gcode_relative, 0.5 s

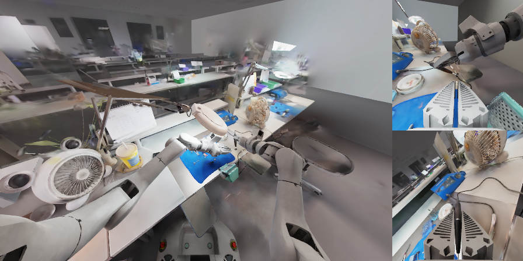R 645 -273 61, 83 13 -54, -19 -85 -50, 20. L 537 -199 60, 26 -85 -46, -96 -29 0, 8. Base. Camera 55 25 611, 78 -1 -63, 0 -100 1

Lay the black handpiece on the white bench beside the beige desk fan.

T1 G91 G1 X-3.9 Y15.4 Z2.9 A0.3 B-0.4 C0.4 S12.2
T2 G91 G1 X0.2 Y0.3 Z-0.7 A0.2 B-0.1 C0.0 S1.2
